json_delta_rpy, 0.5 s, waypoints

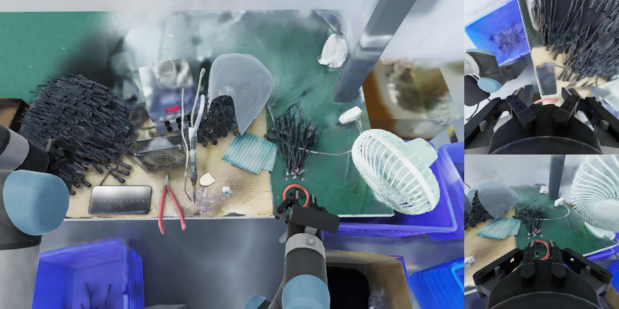R 339 -218 59, 79 -21 -57, -26 -96 0, 30. L 343 315 156, -4 -17 -98, 98 -17 -1, 85. Camera 142 -37 748, 42 0 -91, -1 -100 0

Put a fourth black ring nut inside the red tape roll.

{"right": {"position": {"x": -37.4, "y": 13.7, "z": 32.7}, "rotation": {"roll": 0.2, "pitch": -0.3, "yaw": 0.2}, "grip": 1.00}, "left": {"position": {"x": 0.0, "y": -0.1, "z": -0.1}, "rotation": {"roll": 0.0, "pitch": 0.0, "yaw": -0.1}}}
